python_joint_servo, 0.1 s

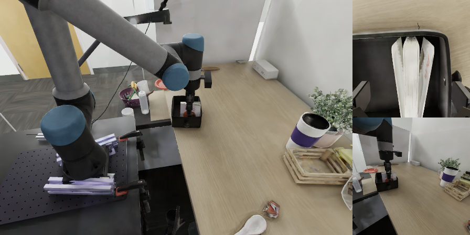R joints -179 -84 124 -130 -90 19, 443 142 88, 0 0 -100, -30 -95 0, 85. Camera 253 -451 577, 16 73 -67, 98 -22 0
arm.servo_j([-3.126, -1.462, 2.166, -2.276, -1.568, 0.325])
arm.gripper.move(0.085)

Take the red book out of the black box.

arm.servo_j([-3.127, -1.462, 2.166, -2.275, -1.568, 0.325])
arm.gripper.move(0.081)
